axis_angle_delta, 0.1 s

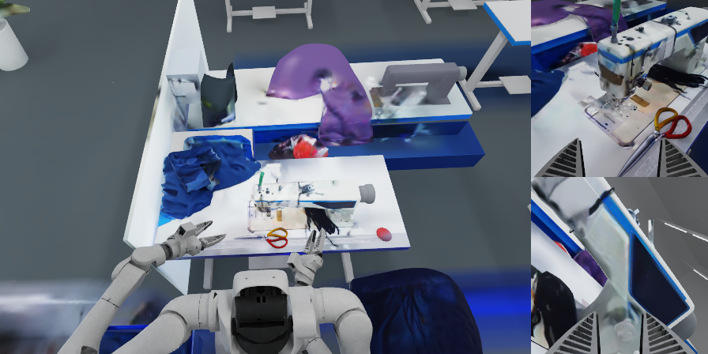R 373 -247 129, 92 -40 -4, -23 -60 77, 41. L 367 184 226, 54 -62 -57, -73 -68 4, 75. Camera -149 -23 1415, 54 0 -84, -4 -100 -2

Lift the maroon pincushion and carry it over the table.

right position: -0.7 -2.5 -0.4; rotation: 0.88 -0.08 -0.48 6.2; gripper: 4.3
left position: 0.0 0.0 0.0; gripper: 7.6
